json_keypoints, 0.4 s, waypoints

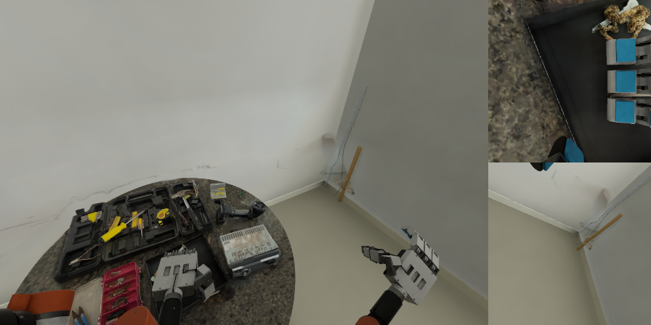R 561 -507 45, 70 11 -71, -12 99 3, 142, tips -101 -34 150, -164 -200 127, -135 -219 125, -105 -237 123. L 423 148 38, -20 -3 -98, 73 66 -17, 42, tips -101 63 137, -101 118 137, -75 134 135, -45 145 129. Base. Camera 122 -1 719, 83 0 -55, 0 -100 0
{"right": {"points": [477.6, -520.4, 130.2, 571.0, -587.4, 42.4, 551.4, -427.1, 47.9], "thumb": [-101.4, -33.6, 149.5], "index": [-163.9, -200.5, 126.9], "middle": [-134.5, -218.7, 125.0], "ring": [-105.2, -236.6, 122.6]}, "left": {"points": [447.7, 151.5, 155.7, 446.0, 168.7, 32.9, 400.7, 127.4, 43.5], "thumb": [-100.6, 63.3, 136.8], "index": [-100.9, 118.2, 136.5], "middle": [-74.5, 134.3, 135.0], "ring": [-45.4, 145.0, 128.7]}, "base": [0.0, 0.0, 0.000]}

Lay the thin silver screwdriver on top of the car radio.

{"right": {"points": [477.5, -520.8, 131.0, 570.9, -587.8, 43.2, 551.3, -427.5, 48.8], "thumb": [-101.5, -33.8, 149.5], "index": [-163.8, -200.3, 127.0], "middle": [-134.8, -219.0, 124.8], "ring": [-105.1, -236.5, 122.7]}, "left": {"points": [447.7, 148.9, 147.7, 447.0, 167.7, 24.8, 399.8, 124.4, 35.6], "thumb": [-99.9, 64.5, 136.1], "index": [-100.3, 117.1, 136.0], "middle": [-73.9, 133.1, 134.5], "ring": [-44.8, 143.9, 128.1]}}
